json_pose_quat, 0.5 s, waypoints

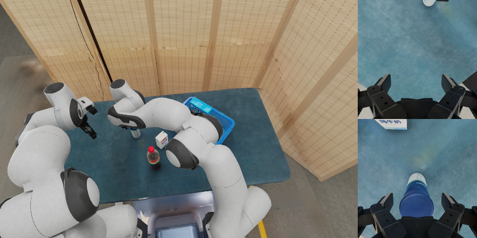R 555 204 155, -1 -1 -100, -71 70 0, 80. L 437 392 277, 0 0 -100, -68 -73 0, 85. Camera -97 -27 1148, 55 -3 -83, -7 -100 -1
{"right": {"position": [0.555, 0.204, 0.155], "rotation": [0.003, 0.385, -0.923, 0.001], "gripper": 0.080}, "left": {"position": [0.437, 0.392, 0.277], "rotation": [0.001, 0.930, -0.368, 0.001], "gripper": 0.085}}

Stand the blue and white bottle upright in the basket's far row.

{"right": {"position": [0.560, 0.207, 0.151], "rotation": [0.001, 0.383, -0.924, 0.002], "gripper": 0.081}}
